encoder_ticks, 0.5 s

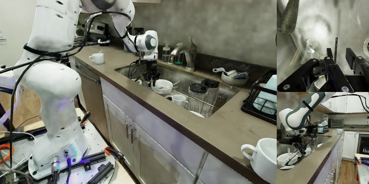R joints 20 28 -8 -106 -10 120 121, 574 91 -70, -17 -26 -95, 97 -21 -12, 30. Camera -21 -494 349, 55 67 -50, 77 -63 0
2281,2363,1961,842,1936,3418,3429,30

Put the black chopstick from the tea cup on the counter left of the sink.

2285,2368,1959,848,1936,3416,3427,30
